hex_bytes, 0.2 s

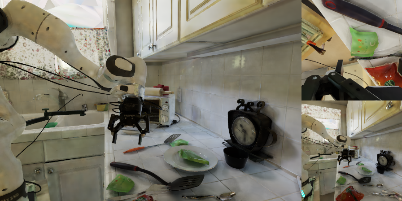R -87 238 558, -10 85 -52, 99 3 -15, 87. Camera 350, 0 15 99, 100 2 0

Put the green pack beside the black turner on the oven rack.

80E7FC85A80E8097F500E
